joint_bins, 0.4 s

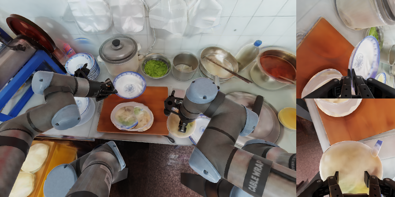R joints -32 -72 -140 -58 90 -17, 273 -124 107, 0 -1 -100, 96 -28 0, 55. L joints -57 -66 -145 -55 53 -6, 397 217 162, 38 -46 -80, 49 -63 60, 6. Camera 73 0 744, 45 7 -89, 8 -100 -4

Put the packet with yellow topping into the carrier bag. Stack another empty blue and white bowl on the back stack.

133 121 134 129 128 138 41 143 140 126 119 128 128 1
